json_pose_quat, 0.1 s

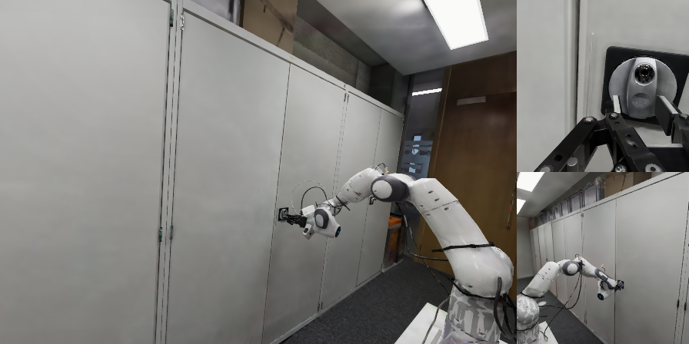R 851 -17 442, 98 18 -4, 18 -98 9, 40. Camera -48 903 835, 80 -59 -9, -58 -81 9
{"arm": {"position": [0.851, -0.017, 0.442], "rotation": [0.032, -0.714, -0.097, -0.692], "gripper": 0.040}}

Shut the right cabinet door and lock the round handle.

{"arm": {"position": [0.850, -0.018, 0.441], "rotation": [0.036, -0.714, -0.095, -0.692]}}
